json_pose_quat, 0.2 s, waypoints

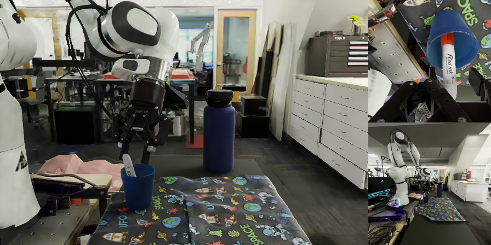R 250 75 117, -16 -43 -89, 93 -36 0, 50. Camera 363 -539 325, -1 98 -21, 100 1 0
{"arm": {"position": [0.250, 0.075, 0.117], "rotation": [0.134, 0.800, 0.551, -0.195], "gripper": 0.050}}

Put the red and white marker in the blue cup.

{}
